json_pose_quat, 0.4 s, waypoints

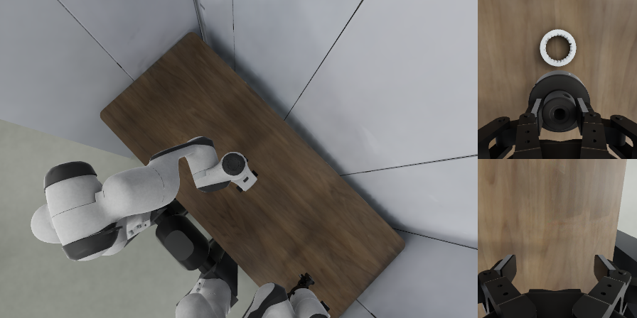R 282 -404 153, 0 1 -100, -100 -3 0, 80. L 426 64 98, 0 0 -100, -100 -1 0, 33. Camera 384 -1 1290, 7 7 -99, 72 -70 0
{"right": {"position": [0.282, -0.404, 0.153], "rotation": [0.004, -0.717, 0.697, 0.006], "gripper": 0.080}, "left": {"position": [0.426, 0.064, 0.098], "rotation": [0.001, 0.712, -0.702, -0.001], "gripper": 0.033}}

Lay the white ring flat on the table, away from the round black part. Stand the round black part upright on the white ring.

{"right": {"position": [0.276, -0.417, 0.144], "rotation": [-0.001, -0.721, 0.693, 0.002]}, "left": {"rotation": [0.004, 0.708, -0.706, 0.000], "gripper": 0.000}}
